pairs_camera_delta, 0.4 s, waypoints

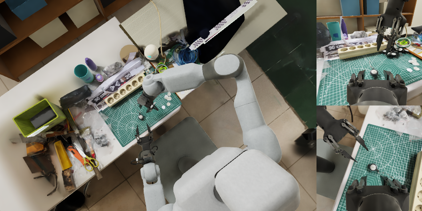R -81 26 1398, -17 40 90, -82 -57 10, 40. L -92 116 1414, -20 -81 55, 97 -22 4, 55. Camera 1481, 0 -15 -99

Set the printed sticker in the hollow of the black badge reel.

R: position x=+0 y=-3 z=-4 rotation rx=-0.2 ry=-0.2 rz=+0.5 grip=+1 | L: position x=+0 y=+1 z=-4 rotation rx=-0.4 ry=+0.3 rz=+0.3 grip=+1
